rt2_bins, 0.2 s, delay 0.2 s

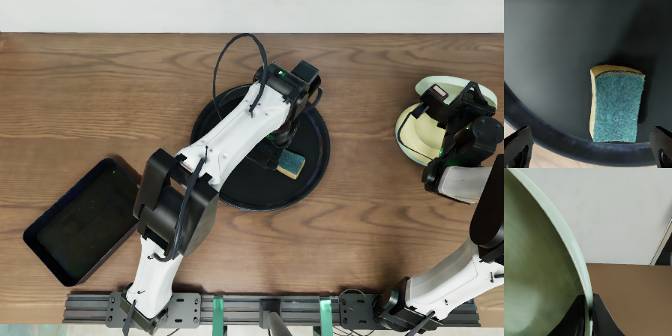R 468 -447 170, 91 -41 -2, 3 0 100, 6. L 340 -4 108, -3 1 -100, 89 -46 -3, 76. Camera 64 36 787, 33 1 -94, 1 -100 0

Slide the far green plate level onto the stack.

0 110 136 114 133 138 129 208 122 148 135 127 128 121 52
